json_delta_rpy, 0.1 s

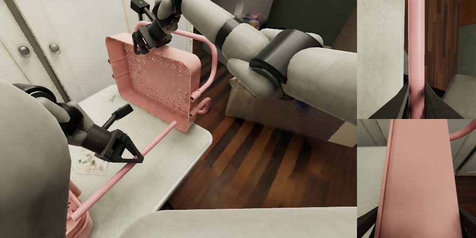R 676 172 272, 45 57 -69, 77 -64 -2, 74. L 314 166 139, -6 -73 -68, -45 -59 67, 16. Base. Camera 65 58 530, 71 0 -71, -1 -100 -2

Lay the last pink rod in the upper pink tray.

{"right": {"grip": 0.36}, "left": {"position": {"x": -15.7, "y": 23.7, "z": 3.1}, "rotation": {"roll": 1.9, "pitch": -1.3, "yaw": -0.1}, "grip": 0.00}}
